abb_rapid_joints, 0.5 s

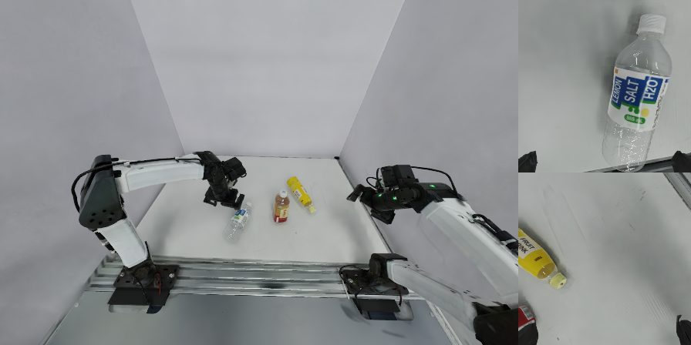R joints 2 48 48 -59 -2 38, 212 -386 179, 50 5 -86, -49 -81 -33, 101. L joints -51 98 81 -66 -4 -37, 226 145 141, 14 -4 -99, -23 -97 1, 102. Camera -174 13 676, 75 0 -66, 2 -100 1
T_ROB_R: MoveAbsJ [2.0,47.9,47.8,-59.3,-1.9,37.6], vmax, fine, tool0;
T_ROB_R: g_MoveTo 101.4;
T_ROB_L: MoveAbsJ [-50.9,97.9,81.1,-66.2,-4.2,-37.3], vmax, fine, tool0;
T_ROB_L: g_MoveTo 102.0;

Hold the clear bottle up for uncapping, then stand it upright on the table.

T_ROB_L: MoveAbsJ [-54.1,106.8,90.8,-72.7,-1.0,-35.8], vmax, fine, tool0;
